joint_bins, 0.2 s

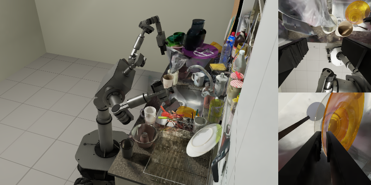R joints 72 72 -36 -93 91 51 -24, 654 -83 -67, 39 26 -88, 73 50 47, 9. L joints 55 -53 -137 -84 -134 105 -47, 523 359 293, 25 -5 -97, -16 -99 1, 72. Base. Head -2 42. Camera 553 -1678 1236, -10 82 -56, 99 12 0

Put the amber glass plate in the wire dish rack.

135 134 136 140 144 143 120 0 128 128 128 128 128 128 128 254 128 128 128 128 128
